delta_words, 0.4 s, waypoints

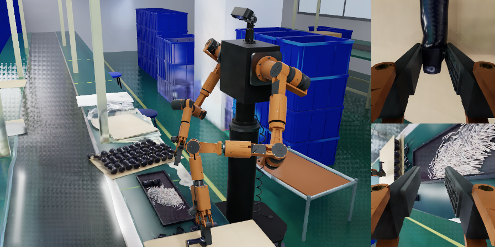R -39 769 1598, -17 62 -77, -22 73 64, 29. L 74 830 1098, 15 91 -38, -31 41 86, 26. Camera 915, 0 34 94, 100 0 0

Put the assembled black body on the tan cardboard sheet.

R left 1 down 3 tipaway 1 open 1 L down 3 tipaway 0 close 12
